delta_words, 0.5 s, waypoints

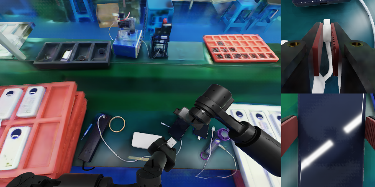R 256 654 215, 25 93 28, 75 -1 -66, 72. L 152 653 95, 36 87 33, 68 0 -73, 9. Camera 681, 1 87 50, 100 -1 0

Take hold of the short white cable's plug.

R close 15 L up 6 near 1 ccw 4 close 9
